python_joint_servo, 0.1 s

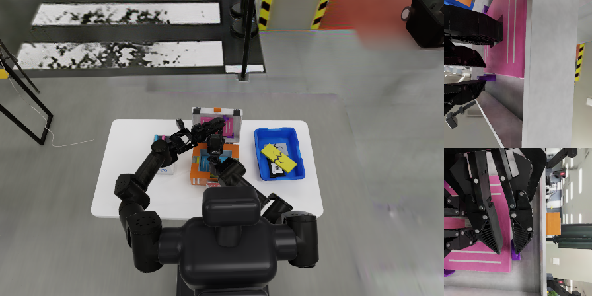R joints -29 -2 47 -78 -28 8 -49, 631 12 191, 98 -7 -21, -7 -100 0, 14. L joints -49 28 -52 -61 145 36 -2, 620 -15 258, 52 -85 -8, 18 2 98, 22. Camera -129 30 1339, 49 -3 -87, -3 -100 2
right.servo_j([-0.506, -0.036, 0.825, -1.357, -0.493, 0.142, -0.863])
right.gripper.move(0.014)
left.servo_j([-0.855, 0.496, -0.909, -1.071, 2.523, 0.634, -0.032])
left.gripper.move(0.022)

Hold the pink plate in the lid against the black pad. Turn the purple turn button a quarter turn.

right.gripper.move(0.000)
left.servo_j([-0.857, 0.497, -0.907, -1.077, 2.528, 0.637, -0.030])
